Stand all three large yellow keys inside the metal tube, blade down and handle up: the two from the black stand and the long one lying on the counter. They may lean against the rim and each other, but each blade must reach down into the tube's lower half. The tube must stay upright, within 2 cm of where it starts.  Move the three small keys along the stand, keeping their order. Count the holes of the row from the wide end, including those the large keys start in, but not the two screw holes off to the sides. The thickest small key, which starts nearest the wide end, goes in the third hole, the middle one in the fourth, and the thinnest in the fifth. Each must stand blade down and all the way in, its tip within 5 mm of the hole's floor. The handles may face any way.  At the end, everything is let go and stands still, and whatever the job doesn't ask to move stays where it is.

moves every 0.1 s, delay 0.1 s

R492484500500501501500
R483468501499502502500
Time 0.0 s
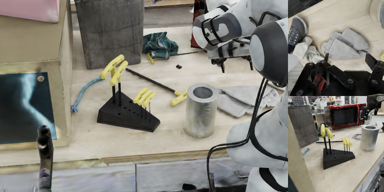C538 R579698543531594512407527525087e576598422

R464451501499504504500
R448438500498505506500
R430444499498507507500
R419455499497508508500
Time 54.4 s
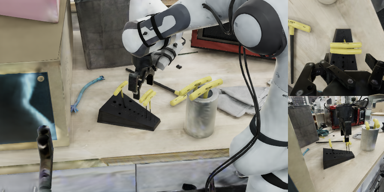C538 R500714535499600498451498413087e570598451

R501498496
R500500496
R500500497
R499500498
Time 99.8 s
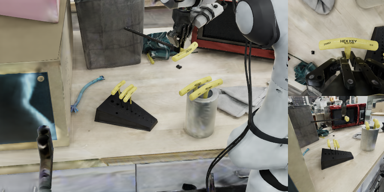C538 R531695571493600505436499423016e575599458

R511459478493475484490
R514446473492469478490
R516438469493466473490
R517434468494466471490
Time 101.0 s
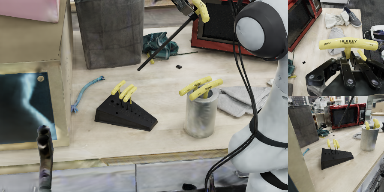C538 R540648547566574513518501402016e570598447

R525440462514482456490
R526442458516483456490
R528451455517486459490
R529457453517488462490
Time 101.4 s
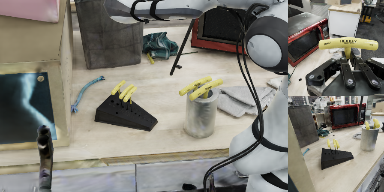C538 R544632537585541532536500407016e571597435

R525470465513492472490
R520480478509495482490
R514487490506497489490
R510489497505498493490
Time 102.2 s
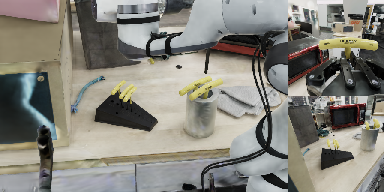C538 R551624527590512542542499409016e576598421

hold
hold
R499500502
R500500502
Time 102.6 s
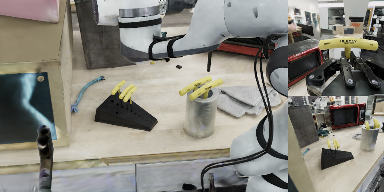C538 R551623526590510543544500410016e576598420

R500501502
R500501502
hold
hold
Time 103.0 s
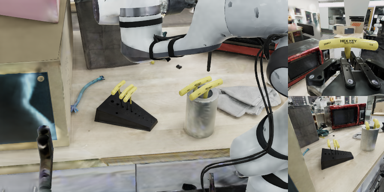C538 R551623527589510544544500410016e577598420

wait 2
R499516501
R498531501
R499535501
R499544500
R500550499500501503490
R501554498500501504490
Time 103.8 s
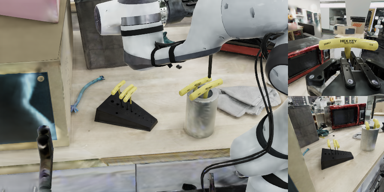C538 R551631528589509545545498411016e576598421

R500542497501502503490
R501542497501502504490
R502545497501502504490
R503551497500502505490
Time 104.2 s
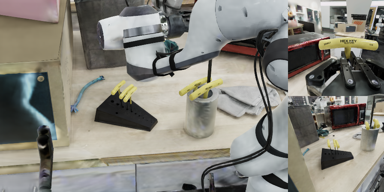C538 R552643529589510545546497411016e575598424

R503544496500503504490
R503546497500503504490
R503547497500503504490
R504551498500503505490
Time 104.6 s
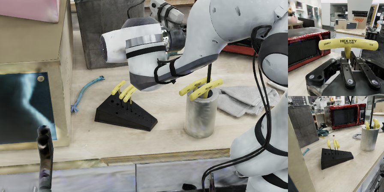C538 R553655530588513545546497411016e574597428

R504544497500503505490
R505541497501503504490
R505535496501504504490
R505532496501504504490
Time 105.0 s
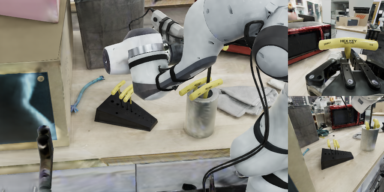C538 R554667531588515546547496412016e572597432

R504528496501504504490
R503524495501504504490
R503520495501504503490
R502518494501504503490
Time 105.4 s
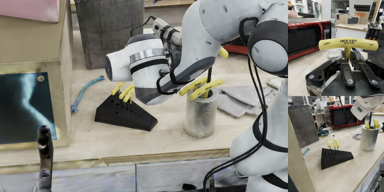C538 R554674531587516546547496412016e570597435

R502516494502504503490
R502516494502504503490
R502516494502504503490
R502514494502504503490
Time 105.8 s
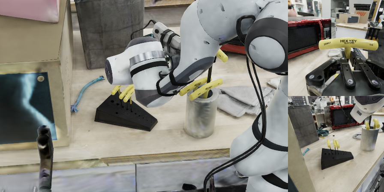C538 R554677531587517546547496412016e569597438

R502511494502504502490
R502508494502504502490
R502506494502503502490
R502504494502503502490
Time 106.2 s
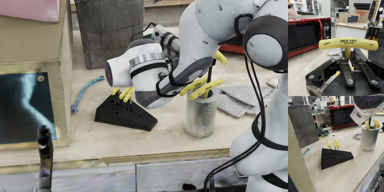C538 R554679531588517545547496412016e569597439

R502503494502503502490
R502503494501503502490
R502503495501503501490
R501501496
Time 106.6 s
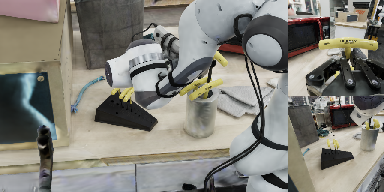C538 R555680530588518544545498411016e569597439

R501500498
hold
R500498499
R500498499
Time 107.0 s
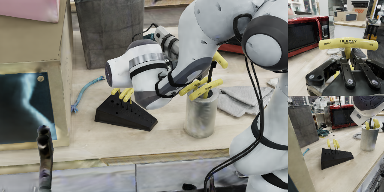C538 R555680530588518543544499410016e568597439

R500498499
hold
hold
hold
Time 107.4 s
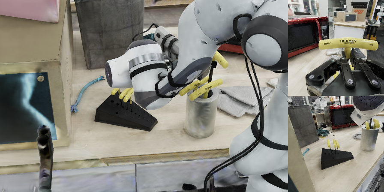C538 R555680530589517543544499410016e568597439

hold
hold
R499500500500500501536
R499500500500500501536
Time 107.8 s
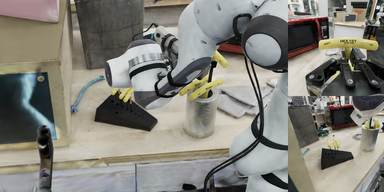C538 R555680530589517543544499410016e568598440

R500500500500500500536
R500501500499499500528
R500502500499499500519
R500502500499499500510
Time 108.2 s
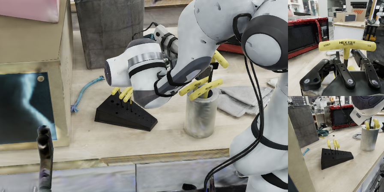C538 R555679530589517543543499410047e568598440

R500502500
R501502500
R501502500
R501502500
R501502500
hold
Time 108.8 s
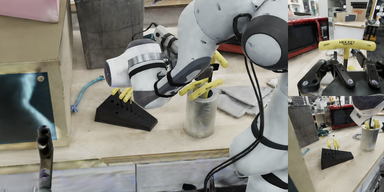C538 R555680530589517543544499410052e568598440

hold
hold
R488495495
R476488489
R467474484
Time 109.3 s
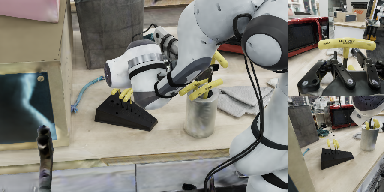C538 R554680529588518543544498410052e568598439

R462461481
R467444483
R473432486
R481430489
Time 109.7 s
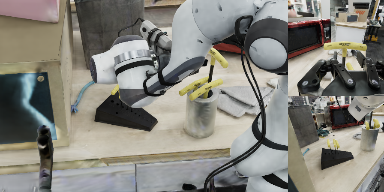C538 R544670525587518545546498411052e568598437

R486432489500503500500
R492453491
R496472492
R500487494
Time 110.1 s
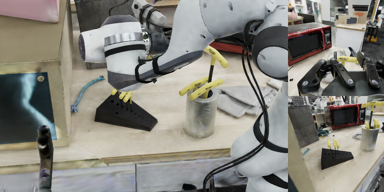C538 R539654523587519545546499411052e570597432

R501494496500503499500
R501495496500503499500
R501495496501503499500
R500496497
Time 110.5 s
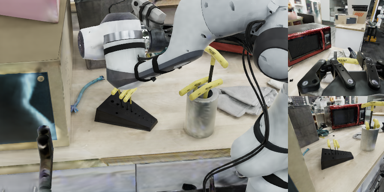C538 R539652523588519544545499411052e570597432

R499497499
hold
R499501502
R500502502
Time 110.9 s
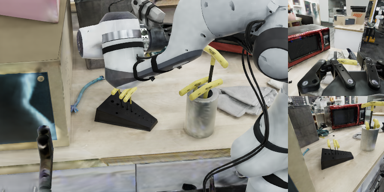C538 R539651522588518543544499410052e570597432

R500502501
hold
hold
hold
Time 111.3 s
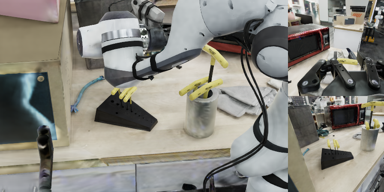C538 R539651522589518543544498410052e570597433

hold
hold
hold
hold
hold
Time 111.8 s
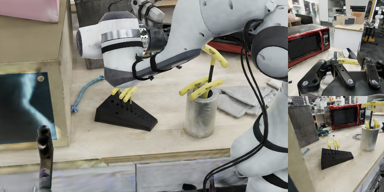C538 R539651522589518543544499410052e570597433

hold
hold
hold
hold
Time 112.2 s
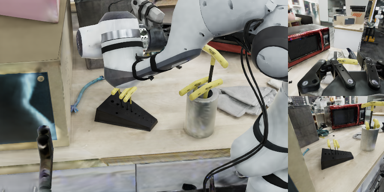C538 R539651522589518543544499410052e570597433

hold
hold
hold
hold
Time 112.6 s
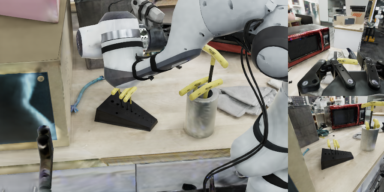C538 R539651522589518543544499410052e570597433

hold
hold
hold
hold
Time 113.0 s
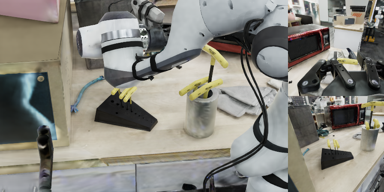C538 R539651522589518543544499410052e570597433

done
